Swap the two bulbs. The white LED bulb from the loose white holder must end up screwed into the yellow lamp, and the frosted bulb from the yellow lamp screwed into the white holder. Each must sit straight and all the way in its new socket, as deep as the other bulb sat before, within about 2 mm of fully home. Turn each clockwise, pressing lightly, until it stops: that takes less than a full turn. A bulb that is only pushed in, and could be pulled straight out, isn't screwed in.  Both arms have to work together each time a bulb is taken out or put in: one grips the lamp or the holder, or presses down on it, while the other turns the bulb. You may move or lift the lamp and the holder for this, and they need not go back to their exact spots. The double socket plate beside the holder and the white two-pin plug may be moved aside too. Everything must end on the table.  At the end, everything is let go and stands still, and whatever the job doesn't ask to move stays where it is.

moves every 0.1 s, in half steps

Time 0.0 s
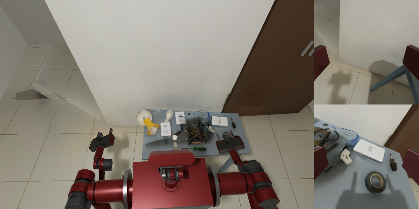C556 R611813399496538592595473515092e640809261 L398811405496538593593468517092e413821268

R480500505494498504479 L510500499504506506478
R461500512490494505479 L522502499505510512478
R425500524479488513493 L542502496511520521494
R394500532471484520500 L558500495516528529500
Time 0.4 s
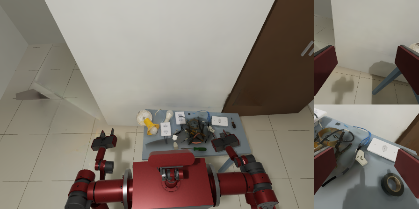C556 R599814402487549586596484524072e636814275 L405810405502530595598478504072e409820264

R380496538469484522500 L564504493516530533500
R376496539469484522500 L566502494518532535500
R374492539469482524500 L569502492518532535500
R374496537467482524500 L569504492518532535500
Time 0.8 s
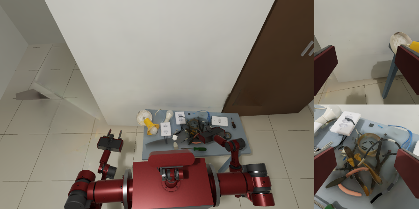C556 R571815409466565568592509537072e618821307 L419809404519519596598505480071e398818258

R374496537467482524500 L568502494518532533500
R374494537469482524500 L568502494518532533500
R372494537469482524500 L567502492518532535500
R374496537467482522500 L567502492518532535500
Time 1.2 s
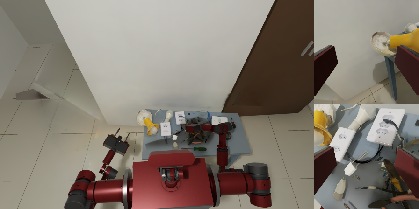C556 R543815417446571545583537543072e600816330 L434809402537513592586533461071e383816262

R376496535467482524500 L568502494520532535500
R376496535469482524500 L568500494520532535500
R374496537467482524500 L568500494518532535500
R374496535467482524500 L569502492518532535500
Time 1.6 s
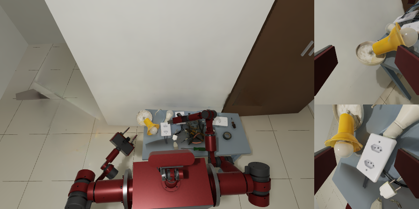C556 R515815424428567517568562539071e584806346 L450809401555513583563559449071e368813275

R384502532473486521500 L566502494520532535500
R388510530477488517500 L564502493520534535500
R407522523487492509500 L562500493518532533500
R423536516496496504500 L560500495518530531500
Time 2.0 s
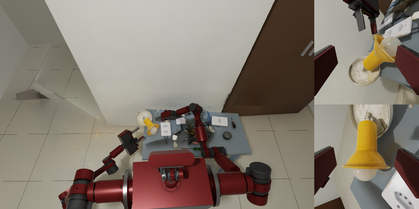C556 R492818429420560502557574534071e574796356 L465808400570517569532579448071e356808294

R449532511 L542502496515522523500
R470522506 L526502499509514517500
R488510505 L512502499504506508500
R500502504
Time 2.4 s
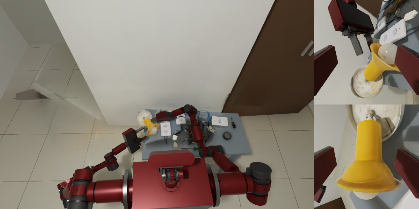C556 R486823430420560501557575534071e570794357 L470808400574520564520585451071e353804306

R504500502 L498506498
R504502502 L498506498
R504502502 L498504498
hold
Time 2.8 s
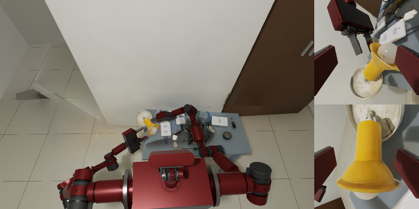C556 R486823430420560501557575534071e570794357 L470808400574520564520585451071e353804305

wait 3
R492508502
R484516503
R466532504
R448544505500502500500
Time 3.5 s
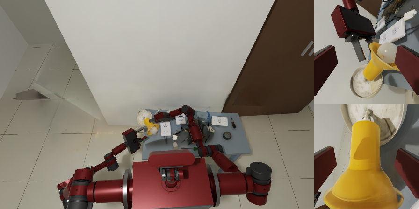C556 R482827431420560502557575534071e569793357 L470808400574520564520585451071e353804305

R448542503
R454534502
R470522500
R486508499
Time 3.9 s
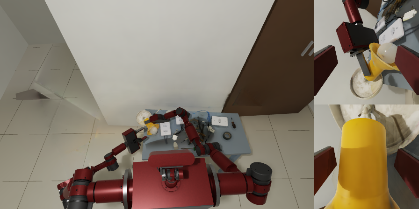C556 R473834432420560503557574535071e565789359 L470808400574520564520585451071e353804305

R494504500500500500460
R496502500500500500460
R500502500500500500460
R500502500500500500460
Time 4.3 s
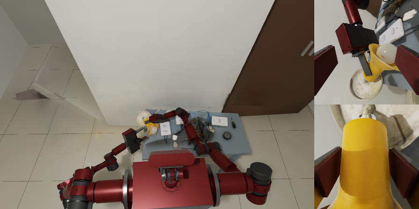C556 R472834432420560503557575534052e565788359 L470808400574520564520585451071e353804305

R500500500500502500460
hold
hold
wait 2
R500490500
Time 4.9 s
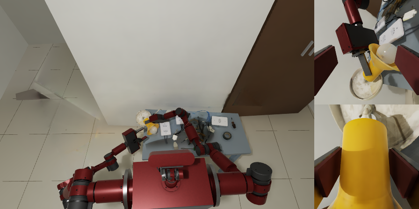C556 R472834432420560503557574534052e565789359 L470808400574520564520585451071e353804305

R500480500
R504454500498502498490
R508430500498506496490
R528440505497526486490 L500500502
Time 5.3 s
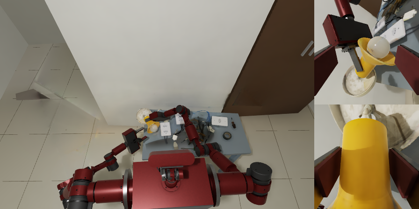C556 R473826432422562504560574532052e564789358 L470808400574520564520585451071e353804305

R546458508493542478490
R560476509492552470490 L508498506
R568486510492560464490 L515496513
R570488508492562464490 L527492523
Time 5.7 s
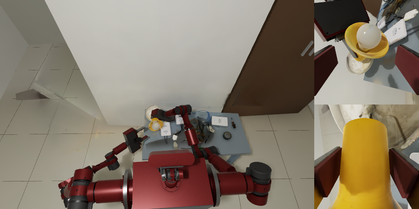C556 R488820434449581529583555492052e560792352 L472808401574520564520585450071e354804308

R568486510490562463490 L534488530
R570486510490560463490 L536486532e538514536
R568480510492560466490 L536486532e542516534
R568482508492560466490 L538488534
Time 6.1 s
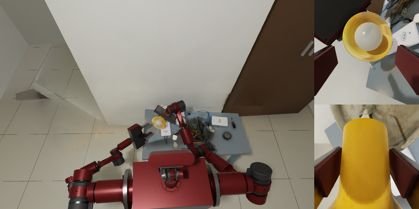C556 R504817436489593536580530448052e553785354 L479806408574521564520585450071e362807316

R564482507492558466490 L540488536
R548486507493544474490 L544496538
R530490504495526484490 L548502543
R514494503498512492490 L538504532e549516521
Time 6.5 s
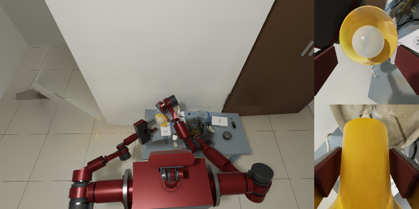C556 R513815437515594531567514427052e549775359 L489806416574521564519585451071e371808324

Re488494491 L527502521e540516506
Re489500489 L513500511
L504500502
L500500502
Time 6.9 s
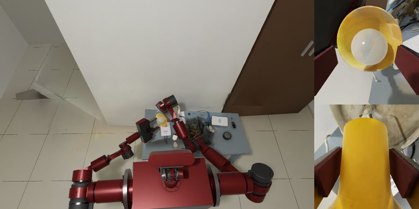C556 R513815437516594531566513426052e547775358 L492806418574520564520585450071e376810325

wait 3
L508506506
L517510515
L529512526
L538516534
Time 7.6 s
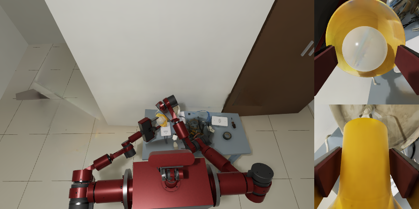C556 R513815437516594531566513426052e547775358 L496809422574521564519584450071e380810327

L529508526
L515500515
L508500506500500500460e520508495
L504500502500500500460e517510489
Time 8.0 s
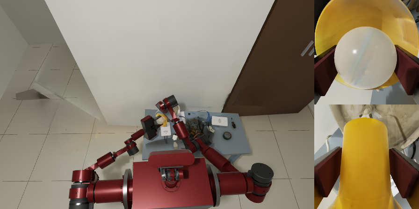C556 R513814437516593532566514426052e547775358 L499810426574521564519585451058e385811329

L502500500500500498460
L500500500500500500460
L500500500500500500460
hold
L500500500479494483490
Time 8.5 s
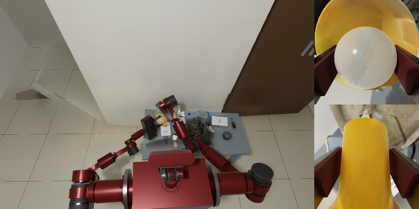C556 R513814437516593532566514426052e547775358 L499810425574521564522583448058e386812328

L500500500458490464490
L500500498439484447490
L500500496425478434490
L500502496421478432490
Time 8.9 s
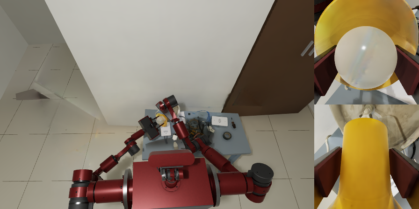C556 R513814437516594531566514426052e547775358 L499810425574521564556533424058e395817321

L500502494419478432490
L500498494421478432490
L498496494422478430490
L496496492423478432490
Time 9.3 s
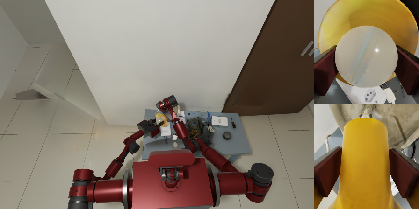C556 R513814437516594531566514426052e547775358 L498810424574521564565454440058e410821311

L495496490427478436490
L491496489441482449490
L489494489454488460490
L492498494477494479490
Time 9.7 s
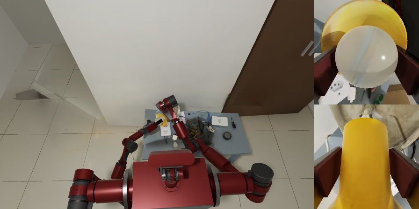C556 R513814437516594531566514426052e547775358 L497808422574520564546415473058e424821303

L492498494492496492490e517500487
L489498489490498491490
L492498494494498496490
hold
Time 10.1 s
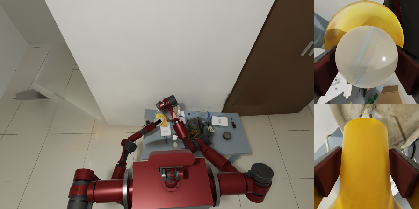C556 R513814437516594531566514426052e547775358 L495808420574520564542412478058e425821301

hold
hold
hold
L490498491
L481496481
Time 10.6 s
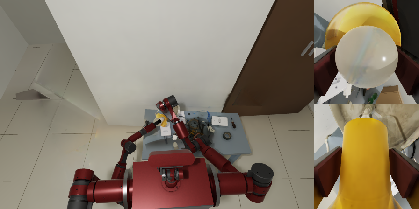C556 R513814437516594531566514426052e547775358 L494807419574519565542412478058e424822299

R498500500 L470496456504502504490
R496502498500498502490 L461496438506504506490
R480504497505484510490 L478522433521510523490
R462508494509470519490 L494544432536514540490
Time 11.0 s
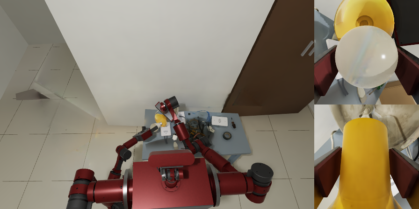C556 R510814437511593534570517430052e548777356 L488808408575520563549418469058e417823291

R445514487511458527490e505558446 L501556434544516548490
R433518484514448531490e511564441 L507566440547520553490
R431516484516448533490 L511568441547522553490
R431518482514448533490 L511568441549520555490
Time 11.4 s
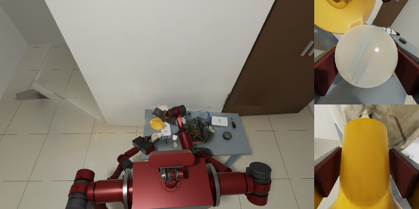C556 R495818434471586541584543468052e552791345 L490823394574528562568466435058e402823281

R431516482514446533490 L509568446544518548490
R431516482514446533490 L508568454536516540490
R439522485514450531490 L503558472523508523490
R443524485513454529490 L501548486510504509490
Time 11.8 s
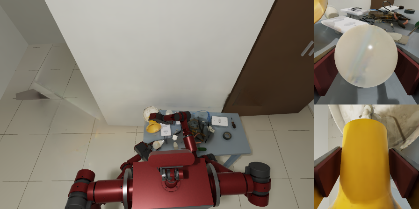C556 R480821430437571531576564508052e558798341 L491836386572532562566498425058e396822274

R460542490507470520490 L500530496
R480560497503484510490 L500514500
R490556497502492504490 L500504500500500500514
R498548498 L500502500500500500512
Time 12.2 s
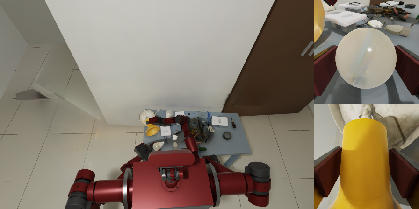C556 R476831429429565526570569519052e562800341 L491840385572532561565500424064e395822274

R500526500 L500500500500500500506
R500510500
R500504500500500500519
R500504500498500500519
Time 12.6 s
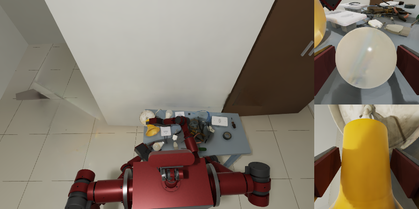C556 R476834429428564526569570519066e562801341 L491840385572532561565499424071e395822274

R500502498498500500510
hold
hold
hold
